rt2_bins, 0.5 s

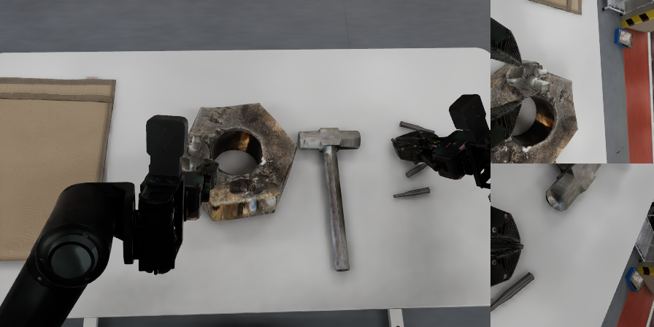R 586 -358 13, 55 46 -70, 65 -76 0, 7. L 479 72 157, 70 -7 -71, -9 -100 1, 45. Camera 149 -4 864, 42 -3 -91, -2 -100 2

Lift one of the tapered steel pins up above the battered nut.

0 129 137 144 149 135 112 255 128 124 128 123 129 126 178
